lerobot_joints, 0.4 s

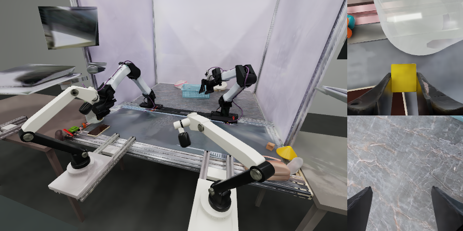R joints 32 50 25 -10 -19 7, 191 -107 108, 46 70 -54, 68 -68 -30, 68. L joints 169 128 99 -62 56 87, -386 507 61, 18 81 -55, 98 -17 7, 24. Camera -1119 -234 550, 85 25 -46, 29 -96 0
{"right_j1.pos": 32.5, "right_j2.pos": 50.0, "right_j3.pos": 25.1, "right_j4.pos": -10.5, "right_j5.pos": -19.5, "right_j6.pos": 7.3, "right_grip.pos": 81, "left_j1.pos": 168.7, "left_j2.pos": 128.1, "left_j3.pos": 98.7, "left_j4.pos": -62.3, "left_j5.pos": 56.3, "left_j6.pos": 87.1, "left_grip.pos": 28}

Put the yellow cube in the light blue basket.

{"right_j1.pos": 16.8, "right_j2.pos": 43.5, "right_j3.pos": 27.1, "right_j4.pos": -30.5, "right_j5.pos": -26.7, "right_j6.pos": 9.2, "right_grip.pos": 81, "left_j1.pos": 167.1, "left_j2.pos": 108.3, "left_j3.pos": 82.0, "left_j4.pos": -63.1, "left_j5.pos": 45.3, "left_j6.pos": 86.3, "left_grip.pos": 0}
